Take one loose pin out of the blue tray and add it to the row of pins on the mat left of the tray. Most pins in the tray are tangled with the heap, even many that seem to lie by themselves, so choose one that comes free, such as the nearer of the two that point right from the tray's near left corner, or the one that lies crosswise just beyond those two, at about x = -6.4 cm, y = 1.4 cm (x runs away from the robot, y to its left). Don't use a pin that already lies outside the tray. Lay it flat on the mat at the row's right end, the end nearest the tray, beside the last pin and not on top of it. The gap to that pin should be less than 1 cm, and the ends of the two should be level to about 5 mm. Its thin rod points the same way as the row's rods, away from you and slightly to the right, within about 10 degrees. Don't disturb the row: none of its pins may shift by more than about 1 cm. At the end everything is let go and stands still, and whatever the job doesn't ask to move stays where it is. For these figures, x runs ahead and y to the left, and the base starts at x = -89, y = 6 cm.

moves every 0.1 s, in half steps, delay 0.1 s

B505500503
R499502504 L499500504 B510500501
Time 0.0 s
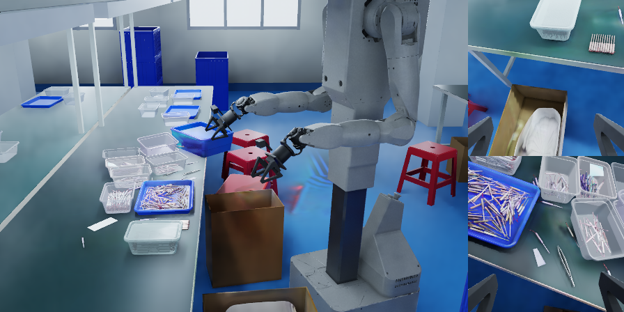C520 R468664764422561482465482592089e613633809 L519664629428561466470517594089e659634686 E500553

R499502504 L499500504 B515499500
L499500504 B518499500
L499500504 B519499500
B519499500
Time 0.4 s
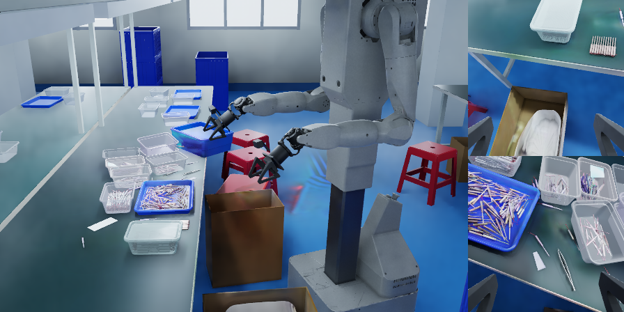C520 R465664763423561482465482592089e610633808 L516664627428561466470517594089e657634684 E500553

B519499500
B519499500
B519499500
B520499500
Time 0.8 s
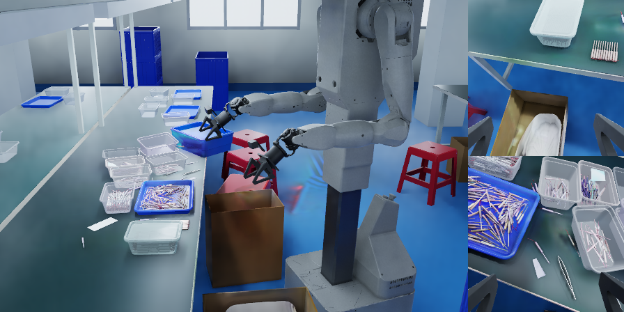C520 R460664761423561482465482592089e605633806 L511664626428561466470517594089e652634683 E500553

B520499500
B520498500
B520498500
B519498500
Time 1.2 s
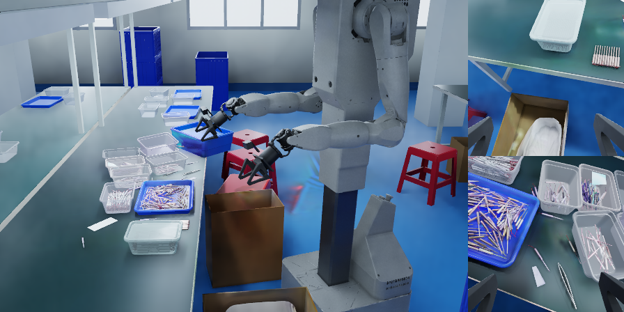C520 R456664759423561482465482592089e601633804 L506664624428561466470517594089e647634681 E500553

B519499500
B519499500
B519499500
B520499500
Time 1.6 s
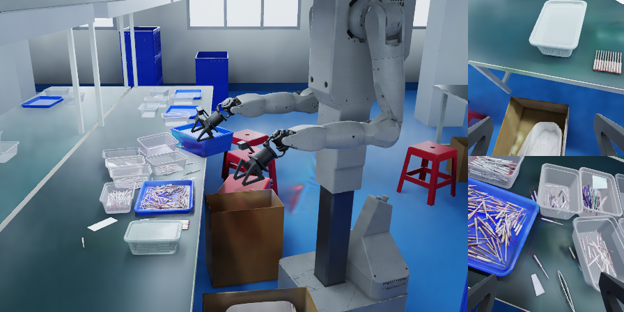C520 R451664758423561482465482592089e596633803 L502664623428561466470517594089e643634680 E500553

B520499500
B520498500
B520498500
B519498500
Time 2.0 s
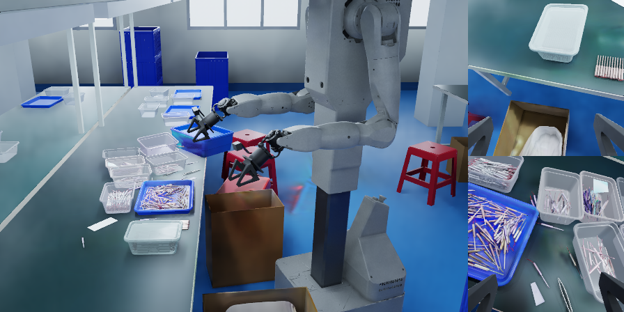C520 R446664756423561482465482592089e591633801 L497664621428561466470517594089e638634678 E500553

B519499500
B519499500
B519499500
B520499500
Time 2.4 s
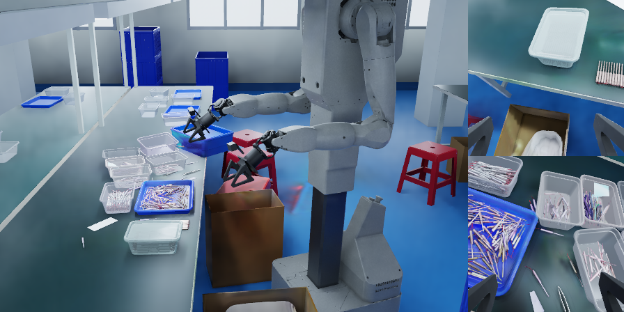C520 R442664755423561482465482592089e587633800 L492664619428561466470517594089e633634676 E500553

B520499500
B520498500
B520498500
B519498500
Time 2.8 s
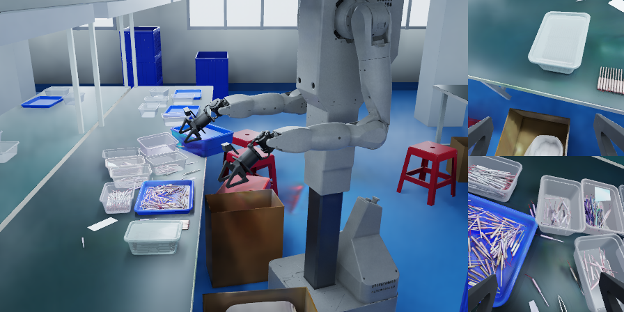C520 R437664753423561482465482592089e582633798 L488664618428561466470517594089e628634675 E500553

B519498500
B519499500
B519499500
B519499500
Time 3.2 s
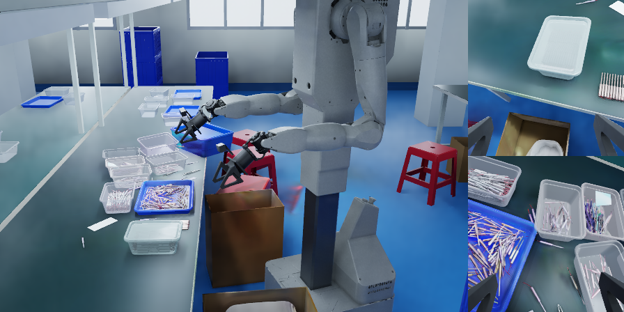C520 R432664752423561482465482592089e577633797 L483664616428561466470517594089e624634673 E500553

B520499500
B520499500
B520498500
B520498500
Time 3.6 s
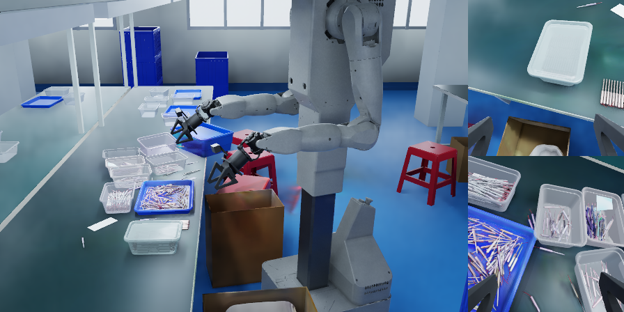C520 R427664750423561482465482592089e572633795 L478664615428561466470517594089e619634672 E500553

B519498500
B519499500
B519499500
B519499500
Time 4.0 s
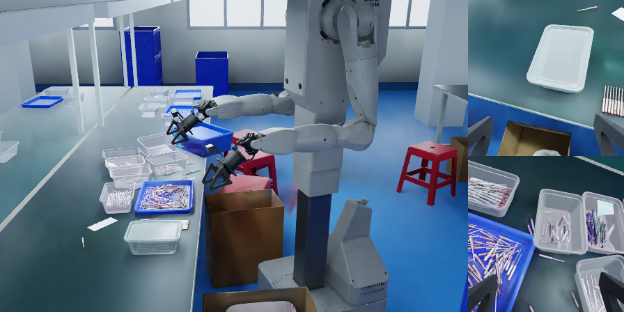C520 R423664748423561482465482592089e568633793 L474664613428561466470517594089e614634670 E500553

B520499500
B520499500
B520498500
B519498500
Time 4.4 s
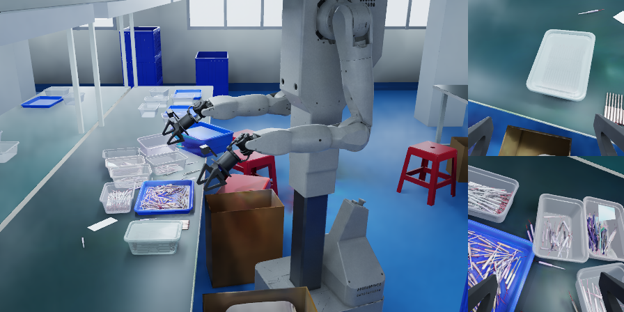C520 R418664747423561482465482592089e563633792 L469664611428561466470517594089e610634669 E500553

B519498500
B519499500
B519499500
B520499500
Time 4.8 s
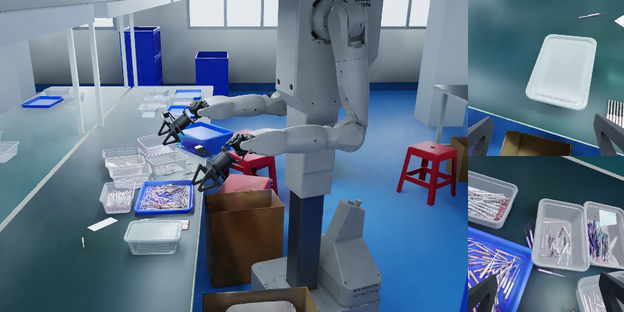C520 R413664745423561482465482592089e558633790 L464664610428561466470517594089e605634667 E500553

B520499500
B520499500
B520498500
B519498500
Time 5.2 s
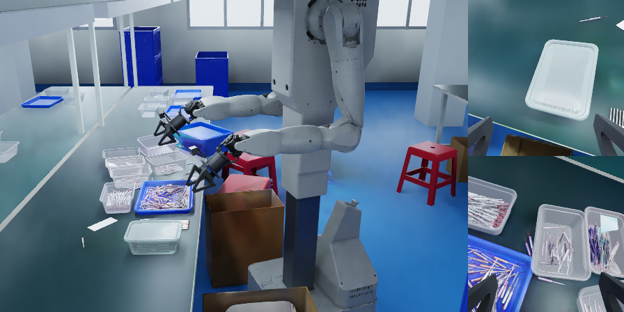C520 R409664743423561482465482592089e554633789 L459664608428561466470517594089e600634665 E500553

B519498500
B519498500
B519499500
B515499500
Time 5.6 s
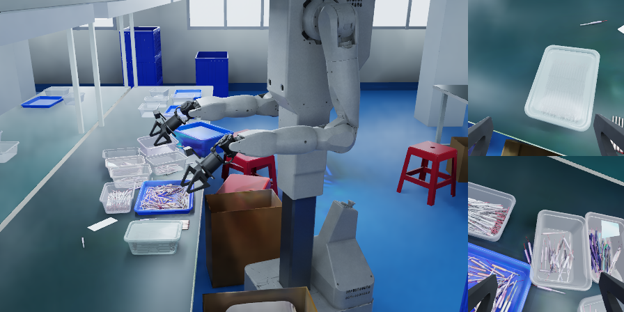C520 R404664742423561482465482592089e549633787 L455664607428561466470517594089e596634664 E500553

B510499500
B505499500
hold
hold
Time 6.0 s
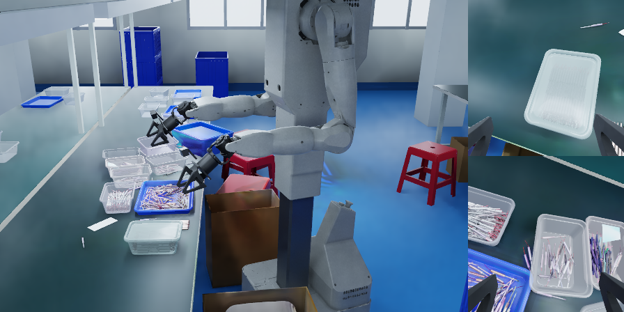C520 R402664741423561482465482592089e547633786 L453664606428561466470517594089e594633663 E500553

hold
L496510528499512496487
L491520559500526489487
L492522557500526489493
L496520541495522490488
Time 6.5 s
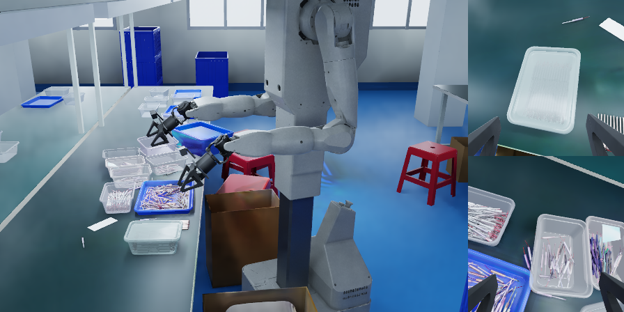C520 R402664741423561482465482592089e547633786 L451667618427564477484516597076e595633660 E500553

L495522543495524490488
L493520549497524490493
L492520546497524490487
L490524550496528488487
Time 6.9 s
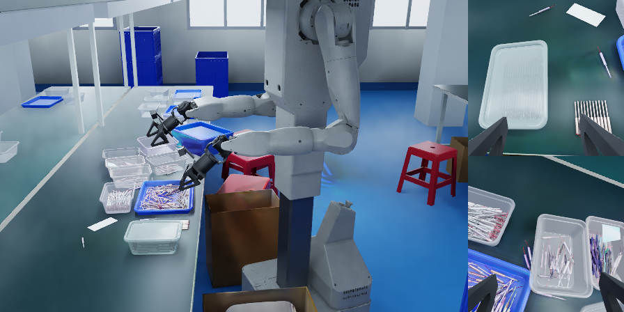C520 R402664741423561482465482592089e547633786 L450671628428569488501518598057e595632653 E500553

L492520540497524490494
L490520539497522490488
L490524545496526488488
L491524543497524490493
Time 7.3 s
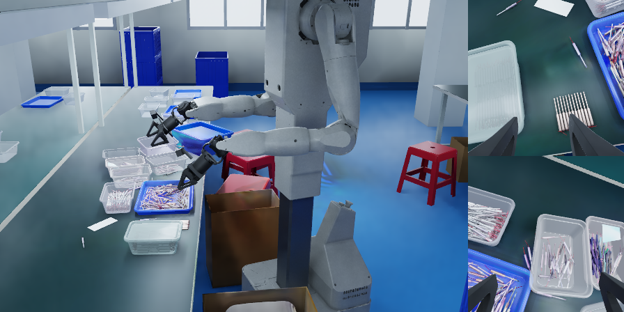C520 R402664741423561482465482592089e547633786 L448677640434575501522518596038e593630646 E500553

L488520538496522492488
L489524543497526490487
L491524543497524490493
L486520539496524492488
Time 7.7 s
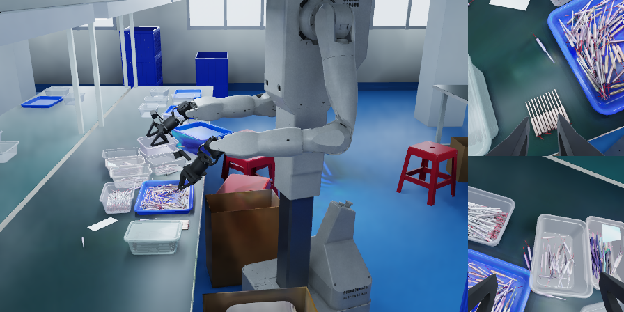C520 R402664741423561482465482592089e547633786 L447682652440579512539516591025e587629641 E500553

L484526543497526490488
L486524538497524490493
L485524535496522492500
L486530544497526490500e453494496
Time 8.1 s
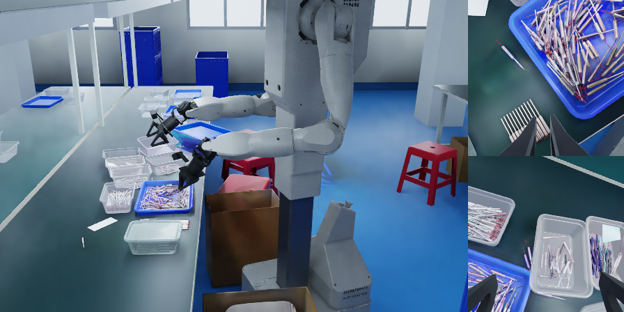C520 R402664741423561482465482592089e547633786 L445688661448583521555513582012e580627637 E500553

L486528538497522490500
L483528541498522493500
L483532553499528491500
L484530545499524491500
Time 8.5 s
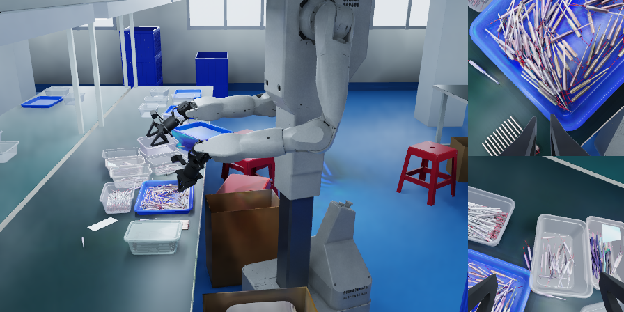C520 R402664741423561482465482592089e547633786 L444695671460587529571509570012e571626637 E500553

L480530537498524493500
L481534534498524493500
L484536532497522490500
L486516520499512496500
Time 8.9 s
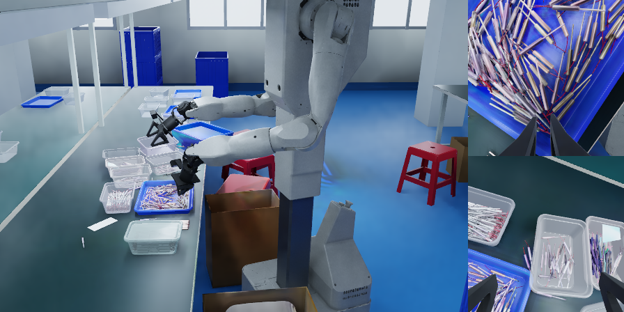C520 R402664741423561482465482592089e547633786 L443703679471590534582504557012e561624638 E500553

L488514515499510497500
L491518514499512497500
L495526509498512495500
L491518512499508496500
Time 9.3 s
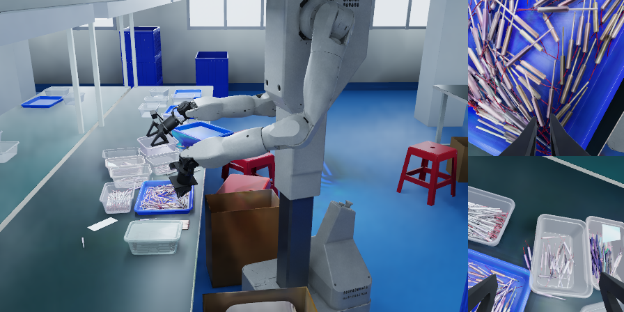C520 R402664741423561482465482592089e547633786 L442707682477590536586502551012e555623641 E500553

L491512512501506498500
L492510510500508500500
L497512508499508497500
L498514506499506497500
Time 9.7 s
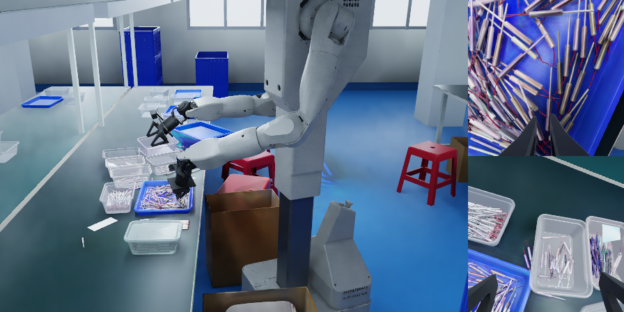C520 R402664741423561482465482592089e547633786 L441710684480591537589501546012e551622643 E500553

L495510509501506498500
L495506507
L497502503
hold
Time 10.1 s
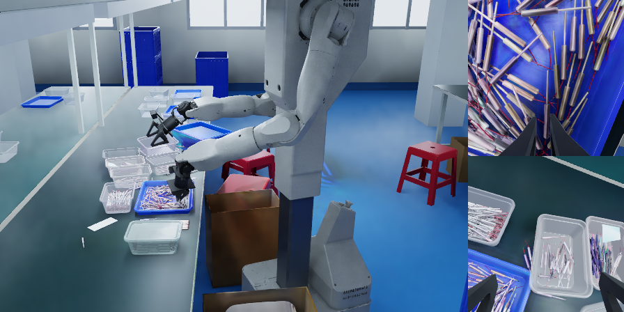C520 R402664741423561482465482592089e547633786 L440711685482591538590500544012e549621644 E500553

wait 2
L502506501
L503510503498502499500
L504514506
L502510507500504500500
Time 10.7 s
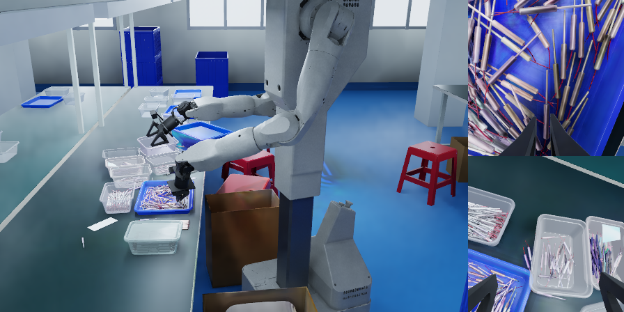C520 R402664741423561482465482592089e547633786 L441713685483591537590499543012e549621644 E500553

L501510504
L500514500
L500514500
L499514502
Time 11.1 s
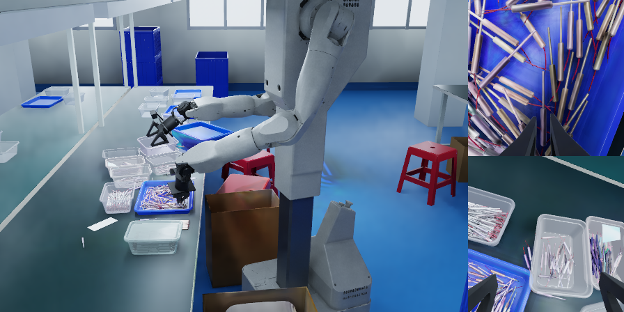C520 R402664741423561482465482592089e547633786 L441715686483591538591499542012e548621646 E500553

L499512504
L499510502
L500508500
L498508499
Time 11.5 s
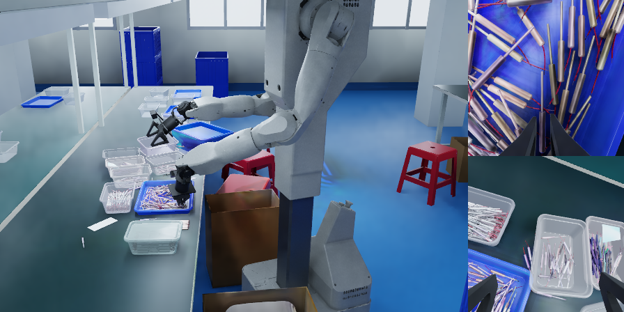C520 R402664741423561482465482592089e547633786 L441717686483591538591499542012e547621647 E500553

L498506499
L497504501
L499504502
L499506502
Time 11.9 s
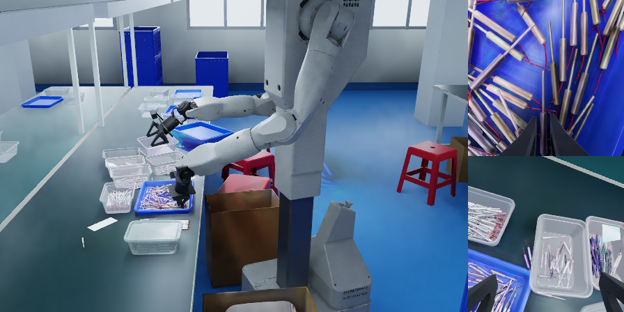C520 R402664741423561482465482592089e547633786 L441718686483591538591499542012e547621647 E500553

L501506503
L500500500
L500500500
hold
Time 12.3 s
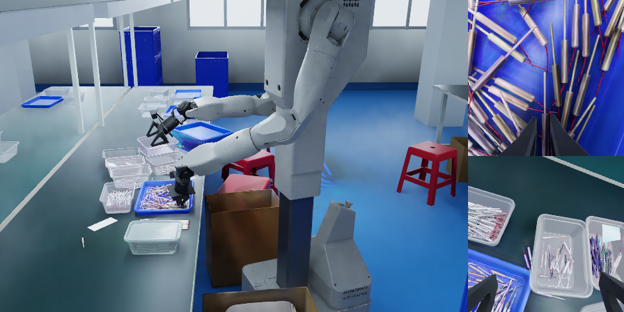C520 R402664741423561482465482592089e547633786 L440718686483591538591499542012e546621648 E500553

hold
L503502499500500500495
L501502498500500500495
L502502501500500500495
L502502501500500500495
L503502499500500500495
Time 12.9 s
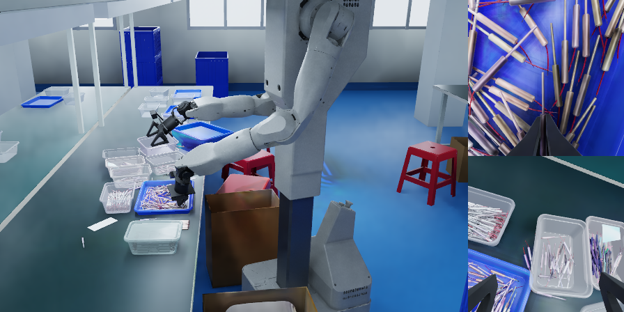C520 R402664741423561482465482592089e547633786 L440718686483591538591500542005e546621647 E500553

L502502501501500498495
L502502501501500498506
L497488501
L499478497
L498458499
L499448496
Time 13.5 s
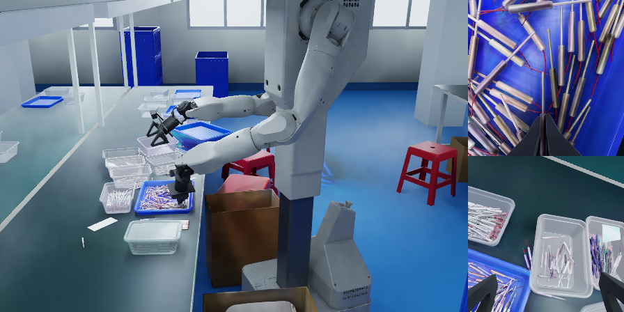C520 R402664741423561482465482592089e547633786 L440714687483591538591499542005e547621646 E500553

L500466494
L500490494
L502502494
L501502496
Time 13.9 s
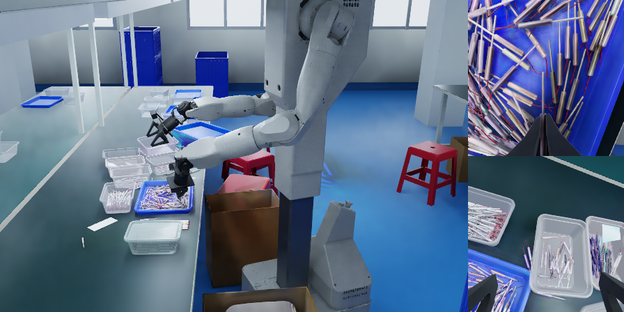C520 R402664741423561482465482592089e547633786 L440709687483591538591500541005e549621643 E500553

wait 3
L502498484500484500500
L506494472500468500500
L512496468500462500500
L518502473501462498500
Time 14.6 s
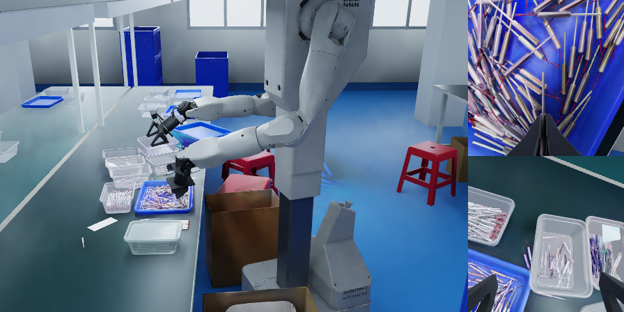C520 R402664741423561482465482592089e547633786 L440708681476591534582500558005e554623644 E500553

L517502476501462498500
L516502480502464501500
L512500479502464501500
L514502479503462499500
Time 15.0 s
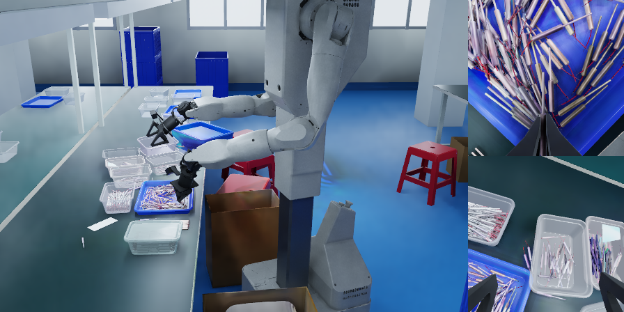C520 R402664741423561482465482592089e547633786 L442708672468591525563501578005e563627646 E500553

L513502488503464499500
L512502490502464501500
L511504487502464501500
L511506487504462501500
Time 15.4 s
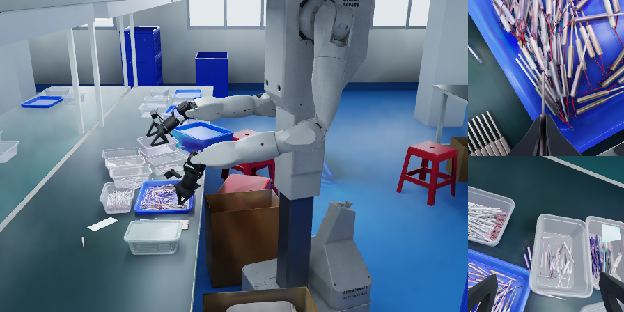C520 R402664741423561482465482592089e547633786 L444708666462591514539502592005e569630654 E500553

L510508489504462499500
L509508493504464499500
L508512495504464501500
L506512496504466501500e502504584
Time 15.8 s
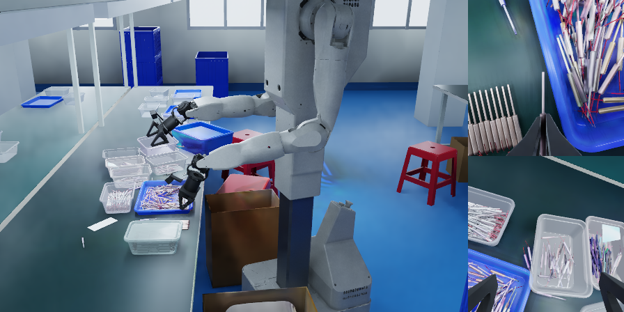C520 R402664741423561482465482592089e547633786 L446710659458591503512502599005e573632666 E500553

L504510506504478499500e497502561
L501510515503490499500
L498512510502496501500
L498512493501494503500
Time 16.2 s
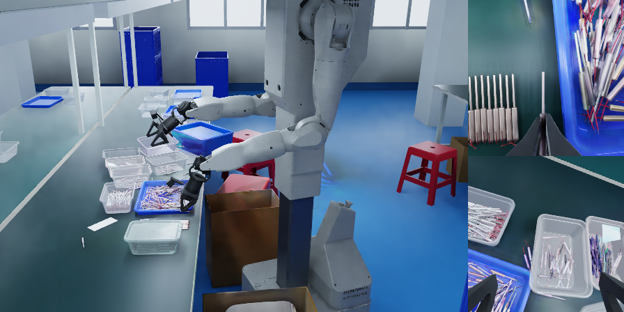C520 R402664741423561482465482592089e547633786 L447712660459591500502501600005e573633674 E500553

L500512489500494500500
L499510491500494500500
L495510502
L494510506
